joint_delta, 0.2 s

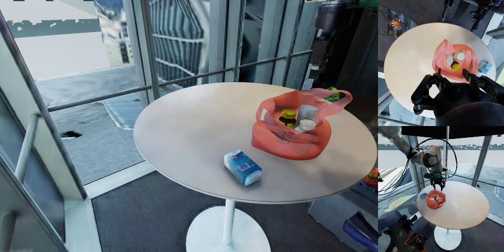R joints -11 2 10 -131 -4 133 -14, 522 -23 221, 1 -2 -100, -28 96 -2, 70. Camera 266 549 375, 75 -43 -51, -53 -85 -5

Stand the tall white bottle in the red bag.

R499490502496518485478501
